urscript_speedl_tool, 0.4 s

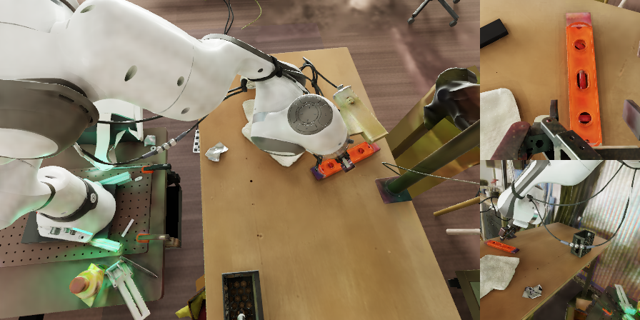R 271 638 340, 48 84 24, 43 2 -90, 68. Camera 825, -1 89 45, 100 1 0

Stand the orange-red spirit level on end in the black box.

speedl(in_tool([-0.062, 0.006, 0.097, 0.01, 0.00, -0.01]), a=5)
rq_move(57)
